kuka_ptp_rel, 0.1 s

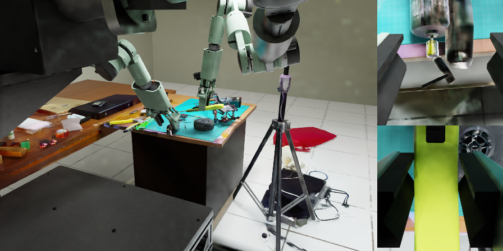R joints 162 -94 -94 -46 23 113 -65, 546 -84 102, -5 14 -99, 100 9 -4, 24. L joints 31 99 -10 -90 -21 100 -99, 454 11 48, 57 -3 -82, -6 -100 0, 46. Camera -424 -506 422, 84 42 -35, 45 -90 0

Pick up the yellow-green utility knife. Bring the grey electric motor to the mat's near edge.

R: PTP_REL {A1 -1.61, A2 -0.85, A3 1.06, A4 -3.32, A5 -1.32, A6 0.20, A7 4.20}
R: GRIP(0.0)
L: PTP_REL {A1 -0.24, A2 -0.24, A3 -0.46, A4 -1.25, A5 -0.29, A6 1.07, A7 0.00}
L: GRIP(48.3)
